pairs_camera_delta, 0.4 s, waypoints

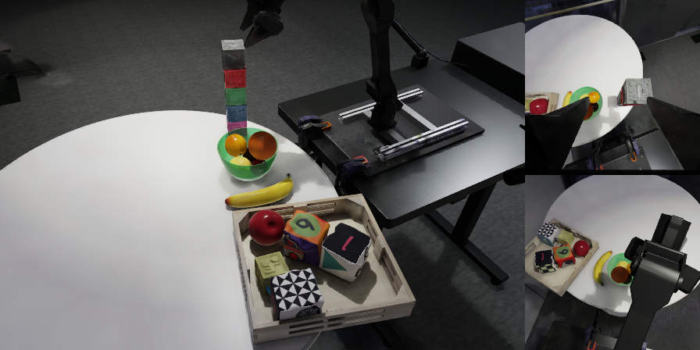R -37 -328 995, -58 65 49, -13 -67 73, 86. Camera 741, 0 -74 -67

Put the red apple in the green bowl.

position x=-20 y=+84 z=-26 rotation rx=+3.3 ry=-14.1 rz=-15.1
